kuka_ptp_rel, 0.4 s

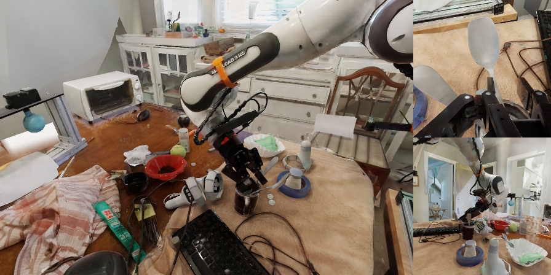R joints -1 47 4 -80 13 71 17, 473 95 122, -83 22 -52, 27 96 -2, 30. Camera 362 531 528, 46 -72 -51, -85 -53 -1

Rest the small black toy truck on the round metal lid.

GRIP(30.2)
